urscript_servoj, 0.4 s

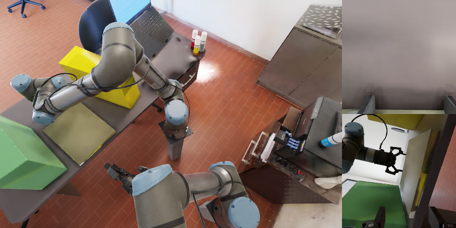R joints 76 -134 -133 81 41 82, -401 186 65, -42 90 -8, 24 2 -97, 61. L joints 69 -119 -88 -61 89 46, -570 626 5, -2 5 -100, 92 40 1, 88. Camera -232 -96 881, 23 41 -88, 87 -49 0
servoj([1.3286, -2.3451, -2.3262, 1.4155, 0.7097, 1.4302]) # right
rq_move(77) # right
servoj([1.2117, -2.0769, -1.5348, -1.0729, 1.5533, 0.7969]) # left
rq_move(0) # left

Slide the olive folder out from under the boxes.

servoj([1.2961, -2.5763, -2.1358, 1.5810, 0.6718, 1.5366]) # right
servoj([1.2659, -1.9962, -1.6558, -1.0335, 1.5514, 0.8843]) # left
